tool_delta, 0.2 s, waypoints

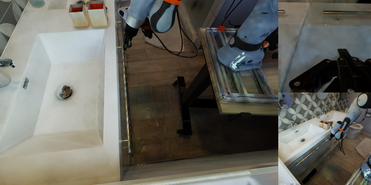R -85 569 589, -34 94 -4, 11 0 -99, 1. Camera 435, 0 89 45, 100 0 0

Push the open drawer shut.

R494506499500501501499
